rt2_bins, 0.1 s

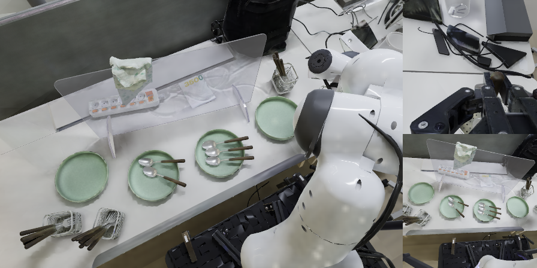R 399 -591 230, -1 -75 -66, -100 0 2, 15. Camera 138 173 1039, 34 -17 -92, -45 -89 0

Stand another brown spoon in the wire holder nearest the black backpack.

0 128 129 124 128 128 128 254
